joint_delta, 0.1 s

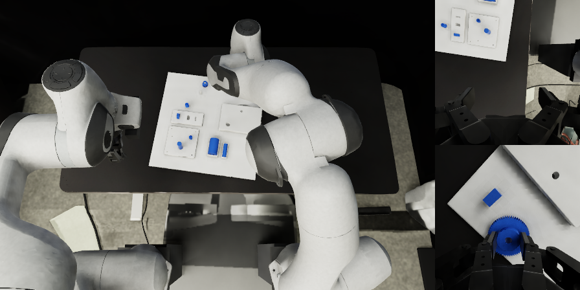R joints 22 42 -9 -99 9 140 107, 646 -76 40, 0 0 -100, -60 80 0, 31. L joints 1 -42 0 -153 0 112 45, 329 255 327, 0 -1 -100, -100 -2 0, 85. Camera 62 6 1108, 31 0 -95, 0 -100 0

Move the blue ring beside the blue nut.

R504493499500498493509469
